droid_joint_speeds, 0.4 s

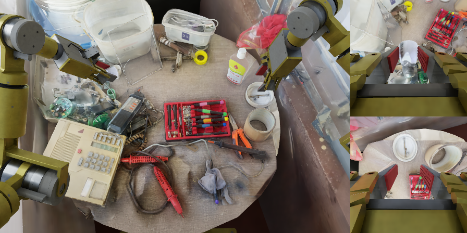R joints -32 85 -138 66 46 -96 -48, 604 -261 147, 9 14 -99, -100 1 -9, 48. L joints -134 -103 102 -86 -19 105 33, 615 203 193, 28 -43 -86, -86 -52 -2, 37. Camera 70 18 981, 45 -1 -89, -2 -100 0

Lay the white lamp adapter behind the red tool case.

[0.00, 0.00, 0.00, 0.00, 0.00, 0.00, 0.00, 0.40, -0.01, -0.07, 0.50, 0.38, 0.01, -0.56, -0.57, 0.68]
